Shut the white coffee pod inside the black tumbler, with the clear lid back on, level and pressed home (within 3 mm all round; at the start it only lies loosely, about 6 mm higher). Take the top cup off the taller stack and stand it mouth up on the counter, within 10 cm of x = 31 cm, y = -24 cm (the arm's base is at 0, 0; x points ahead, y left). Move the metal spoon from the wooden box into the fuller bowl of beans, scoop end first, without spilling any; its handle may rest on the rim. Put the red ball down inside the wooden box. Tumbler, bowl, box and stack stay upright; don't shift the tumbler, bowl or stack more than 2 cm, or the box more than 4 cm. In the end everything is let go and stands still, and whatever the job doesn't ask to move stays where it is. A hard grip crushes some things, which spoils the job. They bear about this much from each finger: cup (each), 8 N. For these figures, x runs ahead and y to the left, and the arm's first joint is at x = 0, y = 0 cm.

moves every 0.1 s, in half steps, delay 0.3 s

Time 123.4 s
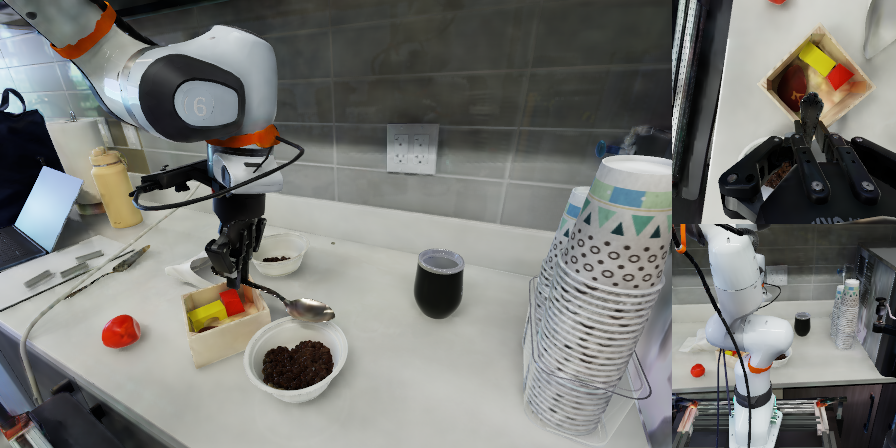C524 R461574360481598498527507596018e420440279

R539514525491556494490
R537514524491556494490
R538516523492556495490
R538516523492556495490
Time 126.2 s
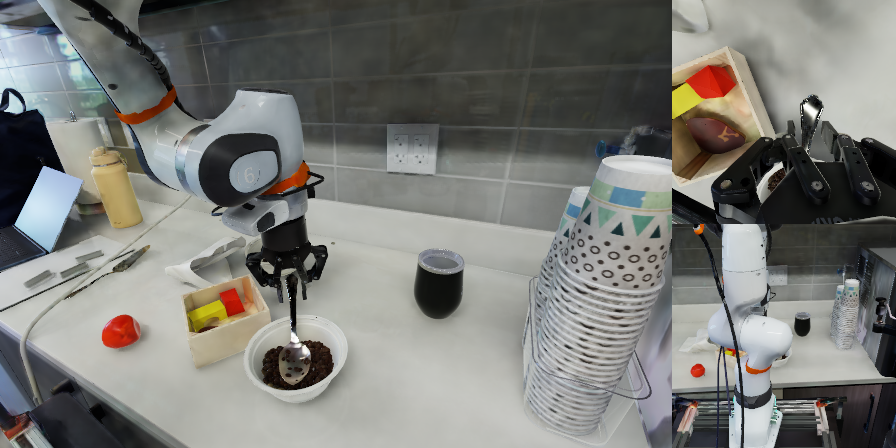C524 R481590371500600509599499514034e439443297

R498498494
R498498494
R500496496
R501496497
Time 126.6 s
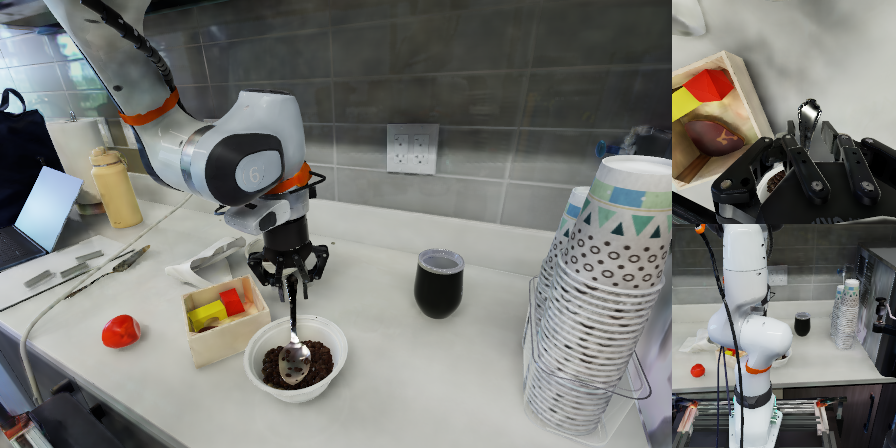C524 R481591372500600508599499513034e440443298

R501496497
R501496497
hold
hold
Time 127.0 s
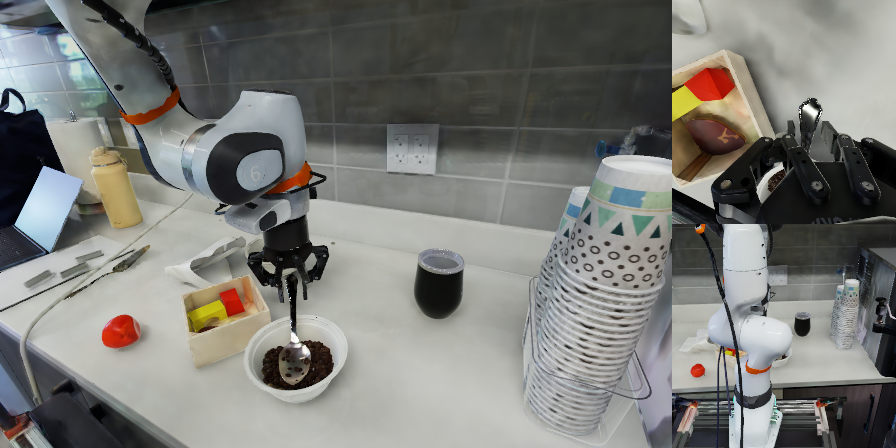C524 R481591372499600507599500513034e440443298

hold
hold
hold
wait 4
R496502498
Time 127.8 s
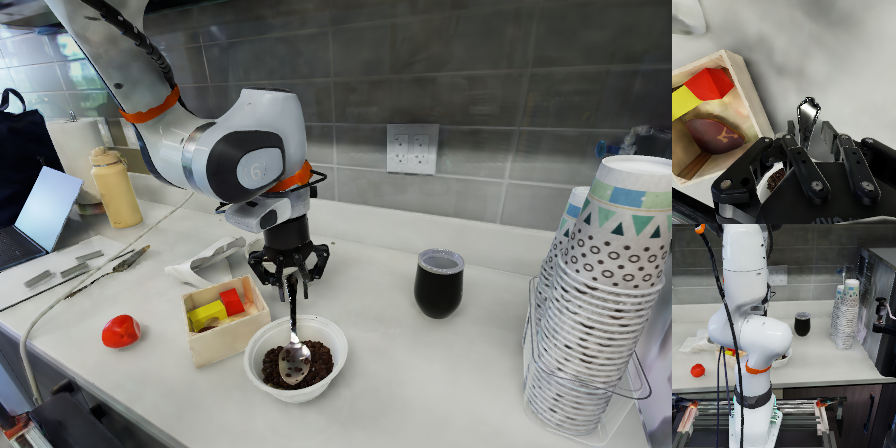C524 R481590372499600507599500513034e440443298

R496476498
R497450499
R482430497501496497500
R463418497502492496500
R434432497504486495540
R413452489504482495540
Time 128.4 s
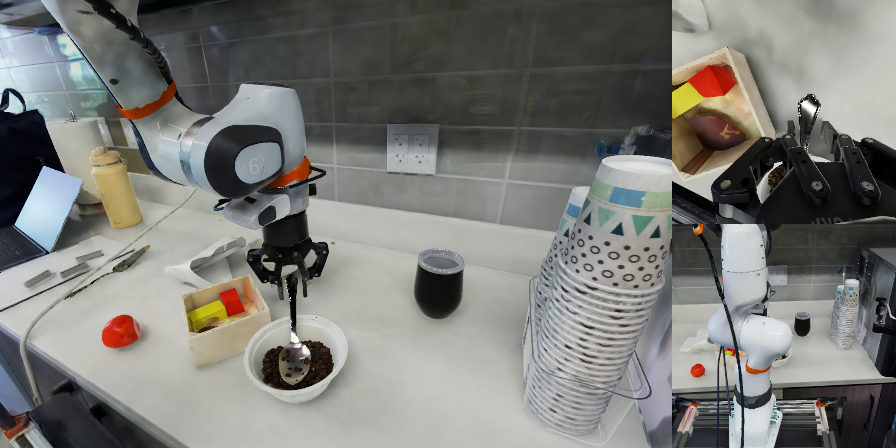C524 R481588371499600506599500514034e437442296

R399468483504480495539
R424482484503484498529
R426492483503482498521
R424498484503478498512
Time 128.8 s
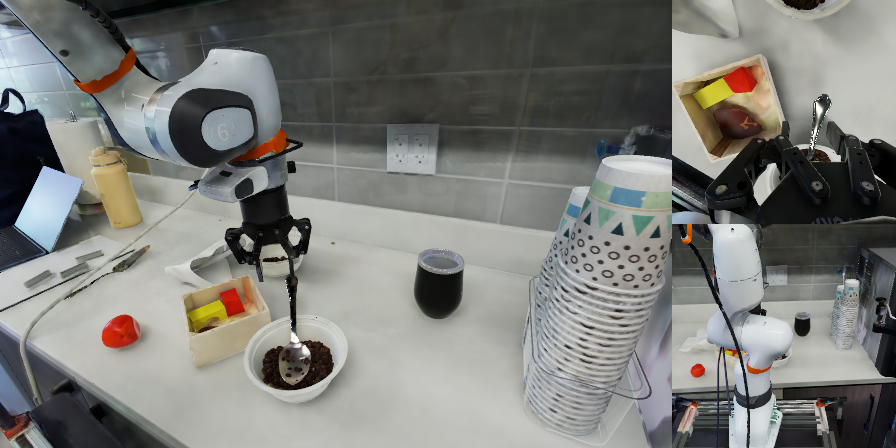C524 R475579371501600507598498519046e427440289

R410504486502474499500
R428504491503480501500
R425506490503476501500
R424508491503472501500
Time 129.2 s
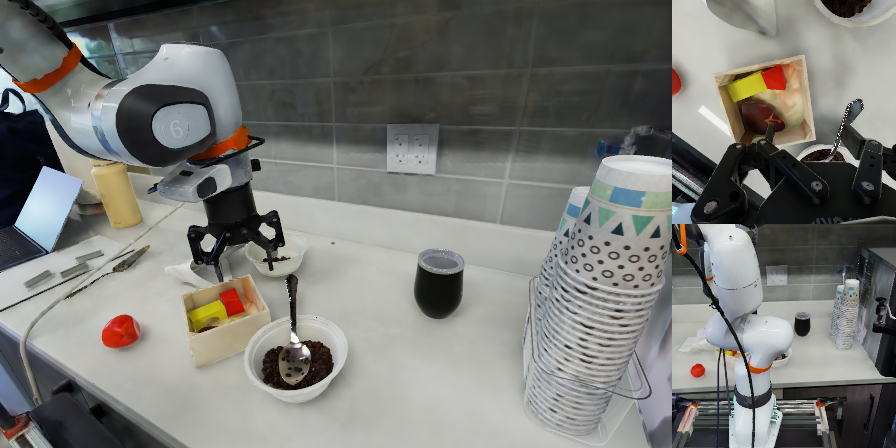C524 R462577369502600507596496529076e419440282

R416512491503468501500
R409514491504464502500
R406516493504460502500
R423514494504464502500
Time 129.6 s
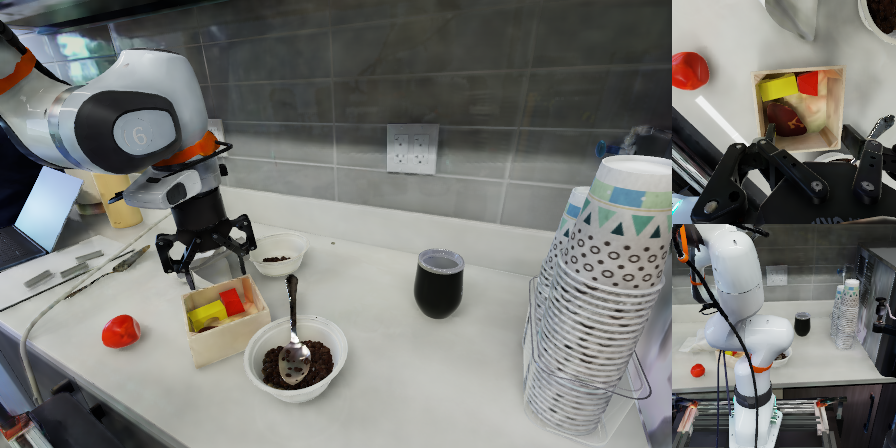C524 R449578367501600506590496543076e415441277

R422518497504462502500
R419520499505458504500
R436516503507466503500
R432520505508464505500
